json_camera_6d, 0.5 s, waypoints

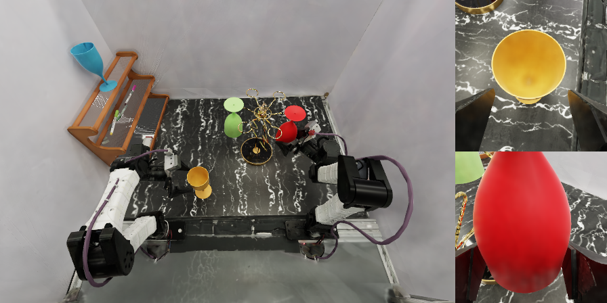R 250 -66 843, -67 -65 36, 74 -59 33, 82. L -153 105 744, 91 7 41, 18 81 -55, 88. Camera 851, -3 -51 -86
{"right": {"position": [0.250, -0.066, 0.843], "rotation": [0.000, -0.487, -0.874, 0.743, -0.585, 0.326], "gripper": 0.082}, "left": {"position": [-0.153, 0.105, 0.744], "rotation": [0.369, -0.580, -0.726, 0.185, 0.811, -0.555], "gripper": 0.088}}

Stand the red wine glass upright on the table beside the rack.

{"right": {"position": [0.254, -0.074, 0.832], "rotation": [-0.075, -0.474, -0.877, 0.762, -0.594, 0.256], "gripper": 0.062}, "left": {"position": [-0.153, 0.105, 0.744], "rotation": [0.369, -0.572, -0.733, 0.178, 0.817, -0.548], "gripper": 0.088}}
